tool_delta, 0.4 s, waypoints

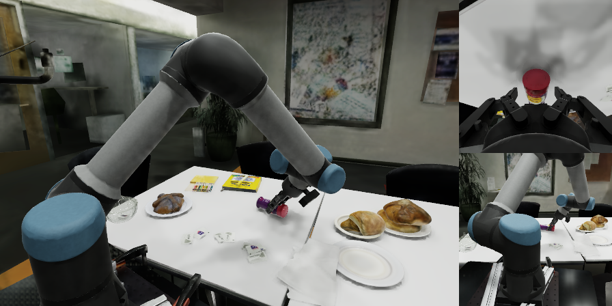R 163 483 907, -42 82 39, -68 0 -73, 85. Camera 512, -1 28 96, 100 2 0

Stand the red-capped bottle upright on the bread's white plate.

R500501505499500500446
